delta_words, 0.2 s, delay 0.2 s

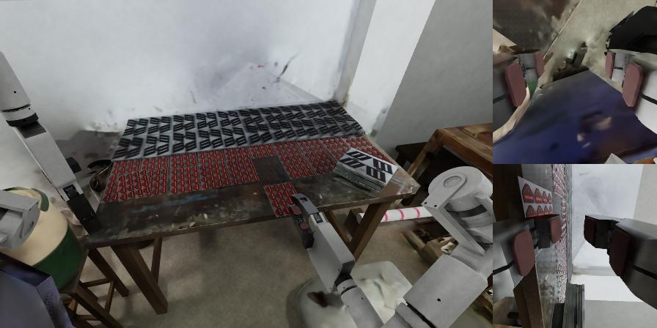R 168 626 544, -27 4 96, 2 -100 5, 41. L -433 512 392, 2 100 -6, 74 -5 -67, 102. Base. Camera 698, 0 64 77, 100 0 0

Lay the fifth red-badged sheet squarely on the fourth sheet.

R right 8 up 18 away 5 tipnear 1 cw 1 tipright 1 open 60 L right 0 tipaway 0 B500500500
